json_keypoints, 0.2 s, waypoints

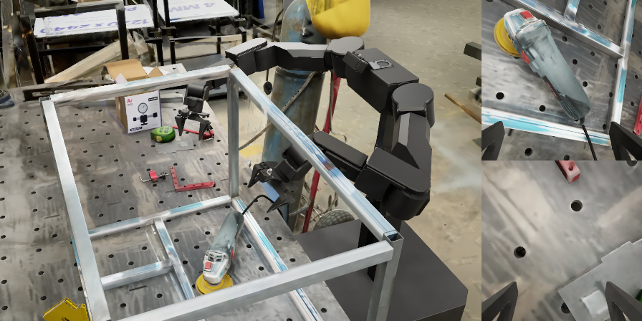R 572 -305 78, 29 29 -91, 78 -63 5, 74. L 529 293 217, 60 -15 -78, 28 -88 39, 89. Camera 996 1425 1175, -28 -78 -56, -94 34 0
{"right": {"points": [536.8, -339.3, 187.8, 535.4, -275.3, 75.9, 608.6, -334.6, 80.8]}, "left": {"points": [456.8, 311.2, 310.8, 544.6, 244.8, 238.3, 514.3, 340.5, 195.9]}}

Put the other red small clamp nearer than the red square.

{"right": {"points": [525.6, -363.4, 191.1, 517.6, -303.9, 76.8, 595.9, -358.4, 82.9]}, "left": {"points": [456.9, 311.1, 311.0, 544.8, 244.3, 238.6, 514.2, 340.7, 195.9]}}
